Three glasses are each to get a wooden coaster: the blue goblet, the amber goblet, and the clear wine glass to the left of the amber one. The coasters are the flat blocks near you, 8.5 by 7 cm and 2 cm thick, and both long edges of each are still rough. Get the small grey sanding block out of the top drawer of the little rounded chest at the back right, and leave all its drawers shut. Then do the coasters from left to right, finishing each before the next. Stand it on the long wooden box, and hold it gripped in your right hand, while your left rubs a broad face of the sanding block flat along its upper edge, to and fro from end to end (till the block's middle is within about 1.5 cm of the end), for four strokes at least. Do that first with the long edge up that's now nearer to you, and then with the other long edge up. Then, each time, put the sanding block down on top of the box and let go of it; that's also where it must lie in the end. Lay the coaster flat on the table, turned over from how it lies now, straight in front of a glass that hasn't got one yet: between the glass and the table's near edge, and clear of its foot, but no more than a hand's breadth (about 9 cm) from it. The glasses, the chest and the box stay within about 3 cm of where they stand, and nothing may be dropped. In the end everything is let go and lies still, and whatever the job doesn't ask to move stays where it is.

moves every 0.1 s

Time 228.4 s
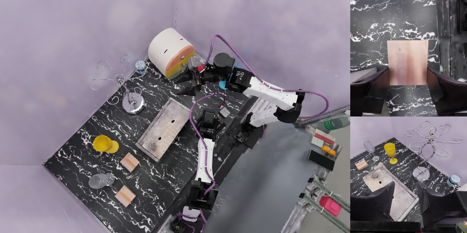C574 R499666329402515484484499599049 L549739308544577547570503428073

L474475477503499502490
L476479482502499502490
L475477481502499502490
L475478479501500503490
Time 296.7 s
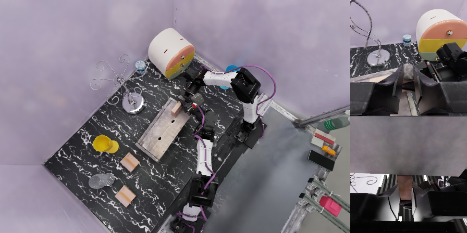C574 R506716327441506419581501441021 L506703334435497576576497565022

L478511483494485502490
L473511476494479501490
L468510468494473501490
L467510464494471501490
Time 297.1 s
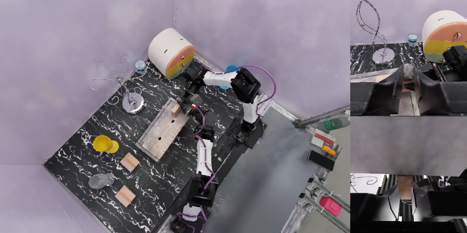C574 R506716327441506420581501441021 L502703331427498568568496573022

L468510462494470501490
L469509461494470501490
L472509460495470500490
L475508460495471500490
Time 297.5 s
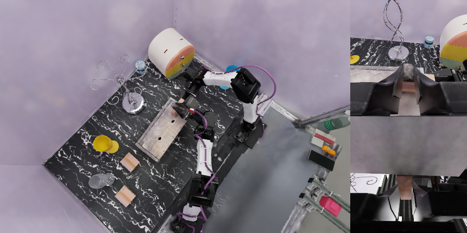C574 R506716327441506419581501441021 L496703323414498550550496586022

L479508464496475500490
L483508468495477500490
L487513476493484501490
L492518484491489501490
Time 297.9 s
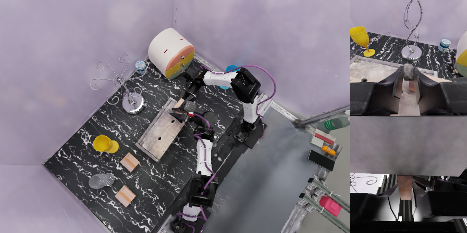C574 R506716327441506419581501441021 L493703315406499535535497594022

L495521491490494502490
L496523494488496502490
L496526494487496502490
L496528494486496502490
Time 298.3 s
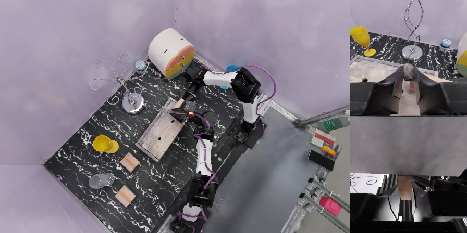C574 R506716327441506419581501441021 L493703315406499534534497594022

L498530496485498502490
L499531498485499502490
L500530498485500503490
L499530497485499503490
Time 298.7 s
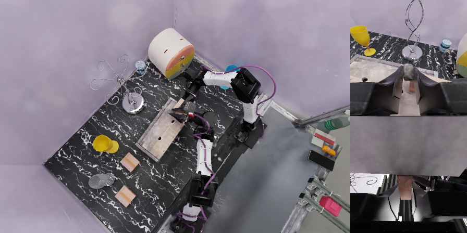C574 R506716327441506420581501441021 L493703315406499534534496594022

L499530497485499503490
L499531497484499503490
L499531497484499503490
L499531497484499503490
L499531497484499503490
L499531497484499503490
L499531497484499503490
L500525499487500503490
L502519501489501502490
L503504502492503502490
L504490503495504501490
L504487503496505501490
L500480496496509501490
L496474488499514501490
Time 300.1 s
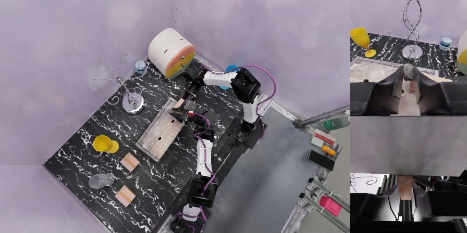C574 R506716327441506419581501441021 L493703315407500538538501593022

L490476476500520501490
L484480468502523500490
L480486466503526500490
L482491470504528499490
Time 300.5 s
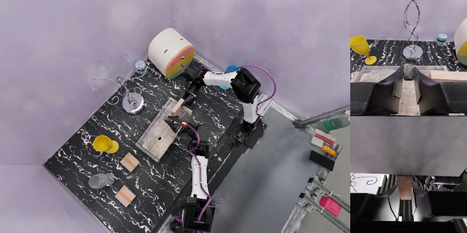C574 R506716327441506419581501441021 L487700304416501555555503584022

R499496500 L486494473504530499490
R499491500 L490493475505532499490
R499486500 L491495475505533500490
R500482499 L493499475505533500490
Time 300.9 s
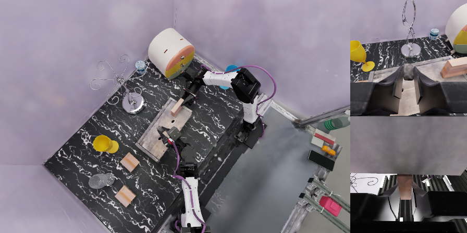C574 R505715327441508420581499441021 L479702292433502574574502567022

R501483499513498518490 L495507477504533500490
R502484499525496536490 L498513478504533500490
R502484500526496539490 L504509487504528501490
R503486501531494548490 L506508487505528501490
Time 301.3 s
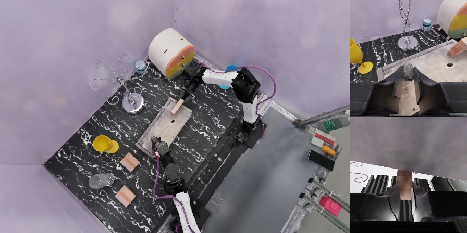C574 R504715326441513420579527446021 L473710283451506587587501549022

R505488500532493553490 L506505486507528502490
R505488500528493549490 L506502487507525502490
R505487500533492556490 L502503485507522503490
R504485501538491563490 L506503489508523504490
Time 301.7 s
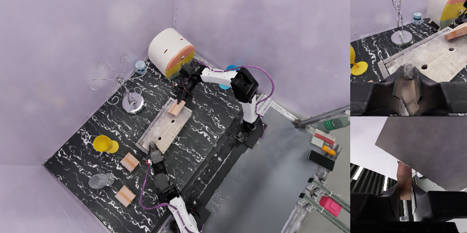C574 R504716326441516421564569466021 L471717276468506594595499532022

R504484501544489572490 L508507493508520504490
R504482501547487577490 L506513496506514503490
R503478497534488560490 L510507503505510504490
R503476493520491541490 L509501504505507504490
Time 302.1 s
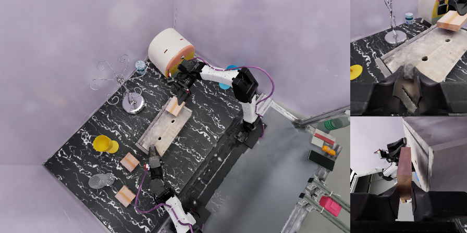C574 R503718328439520423520598509021 L470721274478502598598499522022

R501474485510494522490 L507501503503505502490
R498470479506497513490 L505501502502503501490
R496462474505500510490 L505500501501503501490
R493453471504503509490 L504500501
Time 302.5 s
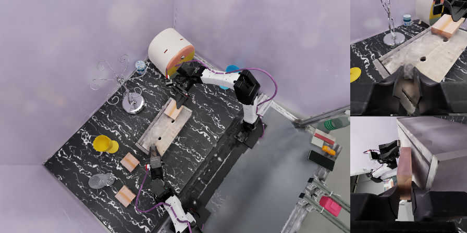C574 R502721324439526425517597519021 L471721275480500598598500520022

R492452471502506510490 L503501501
R491453474500508511490 L503501501
R493456476497509512490 L502501501501501500540
R495456478495509514490 L502500500501501500540
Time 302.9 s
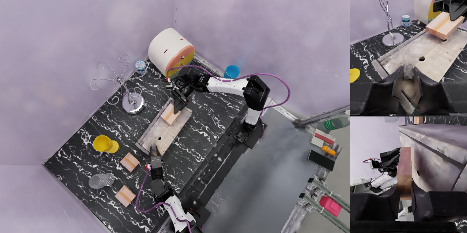C574 R498717316430531435522595522021 L472722275482500598598500518041

R499456478493507516490 L501500500500500500540
R502455477492506518490 L499498500501500500534
R506453477491504520490 L499488501501499501529
R509453477491503521490 L498480500501499501520
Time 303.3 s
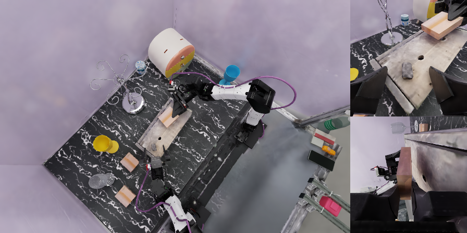C574 R496716311421524444521597512021 L472722275482500598598499518089

R513452478491501521490 L501466503501502502500
R516452478491500522490 L501453505502505504500
R517453481493498520490 L503457511502512507480
R518456482495496519490 L507471513500518509480
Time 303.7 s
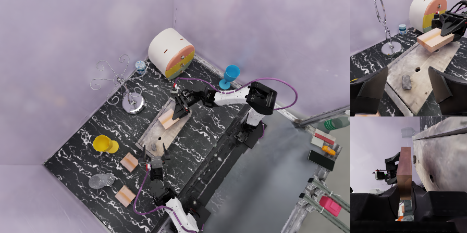C574 R496714307415513450515599501021 L474709277489495599599504511079

R517458485498494517490 L510488515498522510484
R517461487500493515490 L511494516498524512500
R517465487502491513490 L513493516500526513500
R517468487502491512490 L513488516502527515500
